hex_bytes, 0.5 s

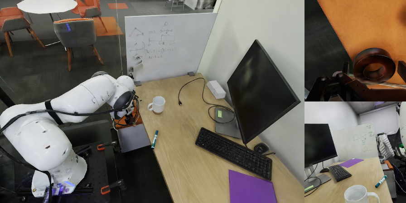R -102 1104 777, 26 97 -1, 6 0 100, 82. Camera 892, 6 74 68, 100 -8 0

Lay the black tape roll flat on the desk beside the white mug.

8028057F780080080011C
